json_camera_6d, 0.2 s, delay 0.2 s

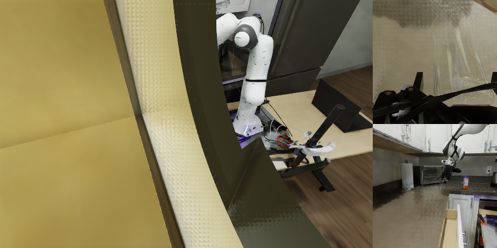R -120 -227 1321, -27 87 41, 76 45 -46, 88. Camera 1088, 0 -71 -71
{"arm": {"position": [-0.120, -0.227, 1.321], "rotation": [0.589, -0.192, 0.785, 0.762, 0.454, -0.461], "gripper": 0.088}}

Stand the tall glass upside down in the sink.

{"arm": {"position": [-0.114, -0.229, 1.318], "rotation": [0.629, -0.217, 0.747, 0.735, 0.479, -0.479], "gripper": 0.088}}
